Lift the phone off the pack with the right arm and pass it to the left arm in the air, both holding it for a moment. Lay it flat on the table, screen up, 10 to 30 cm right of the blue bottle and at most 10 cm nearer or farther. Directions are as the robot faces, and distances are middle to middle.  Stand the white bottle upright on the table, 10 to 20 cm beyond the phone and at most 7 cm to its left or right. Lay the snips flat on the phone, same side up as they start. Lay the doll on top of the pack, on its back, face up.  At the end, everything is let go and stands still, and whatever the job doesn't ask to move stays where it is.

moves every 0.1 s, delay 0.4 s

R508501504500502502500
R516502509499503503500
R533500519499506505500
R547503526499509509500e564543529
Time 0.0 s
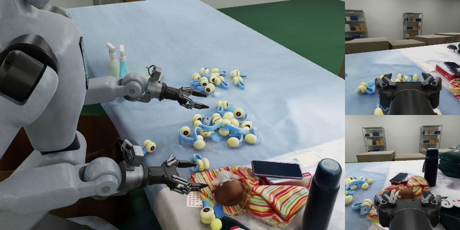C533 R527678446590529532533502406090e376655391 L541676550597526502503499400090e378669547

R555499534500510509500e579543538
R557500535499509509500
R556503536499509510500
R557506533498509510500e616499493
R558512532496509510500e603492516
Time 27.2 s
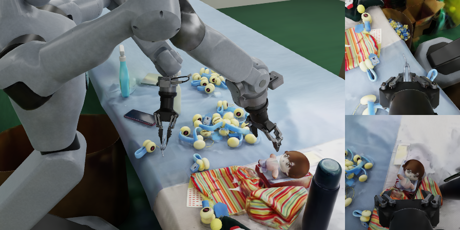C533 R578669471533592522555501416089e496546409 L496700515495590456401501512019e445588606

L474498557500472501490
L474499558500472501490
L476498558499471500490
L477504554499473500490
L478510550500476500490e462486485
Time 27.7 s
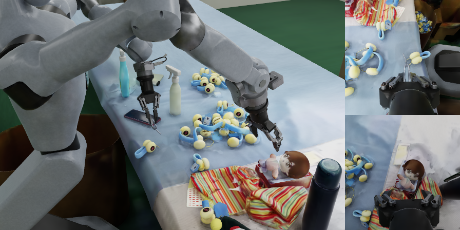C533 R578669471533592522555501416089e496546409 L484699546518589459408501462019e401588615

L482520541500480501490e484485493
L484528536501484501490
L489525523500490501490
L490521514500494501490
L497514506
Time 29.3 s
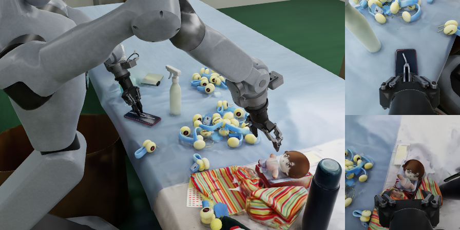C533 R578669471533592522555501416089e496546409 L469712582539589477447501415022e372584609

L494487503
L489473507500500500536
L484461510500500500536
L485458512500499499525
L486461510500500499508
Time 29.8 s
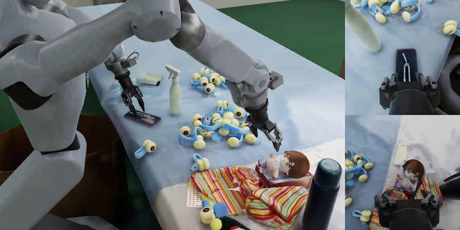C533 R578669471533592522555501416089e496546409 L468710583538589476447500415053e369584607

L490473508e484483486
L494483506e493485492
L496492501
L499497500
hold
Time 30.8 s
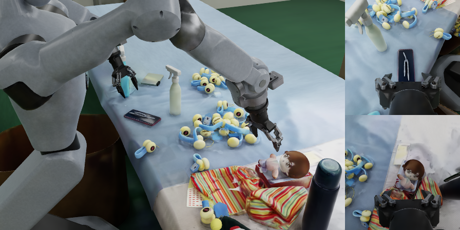C533 R578669471533592522555501416089e496546409 L459690589539589476447500415089e353576596

hold
hold
hold
hold
hold
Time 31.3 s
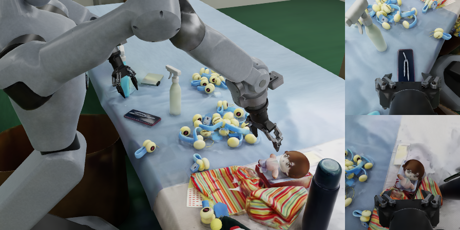C533 R578669471533592522555501416089e496546409 L459690589538589476447500415089e353576596

hold
hold
hold
hold
hold
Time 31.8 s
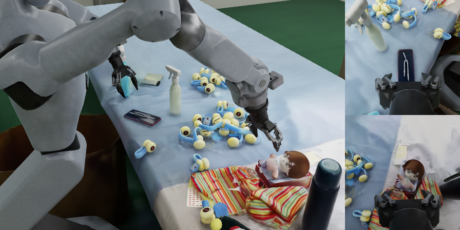C533 R578669471533592522555501416089e496546409 L459690589538589476447500415089e353576596

done
